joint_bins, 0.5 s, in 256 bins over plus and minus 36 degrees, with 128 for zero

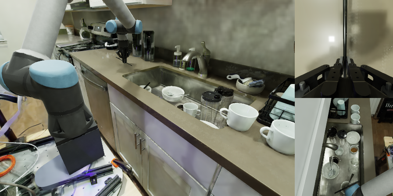R joints -148 -52 83 -121 -90 302, 522 488 58, 0 1 -100, 100 0 0, 6. Camera -41 -499 362, 54 68 -50, 78 -63 0

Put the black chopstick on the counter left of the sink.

128 129 128 127 128 128 0
